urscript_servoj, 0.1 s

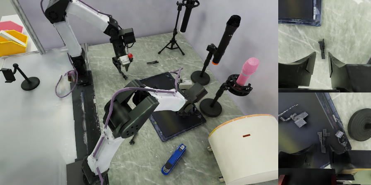R joints 18 120 82 -20 -19 -46, 457 -127 29, 37 46 -80, 90 -40 18, 42. L joints -10 84 46 -42 29 68, 241 211 48, 9 -51 -86, -98 -18 1, 37. Camera 118 -482 741, 19 59 -79, 96 -29 1
servoj([0.3071, 2.0967, 1.4325, -0.3555, -0.3372, -0.8081]) # right
rq_move(132) # right
servoj([-0.1723, 1.4614, 0.8052, -0.7343, 0.5037, 1.1785]) # left
rq_move(146) # left

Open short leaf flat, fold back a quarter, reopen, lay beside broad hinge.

servoj([0.3089, 2.0800, 1.4833, -0.4798, -0.3318, -0.8090]) # right
rq_move(129) # right
servoj([-0.1854, 1.4887, 0.7794, -0.6490, 0.4813, 1.1720]) # left
rq_move(149) # left
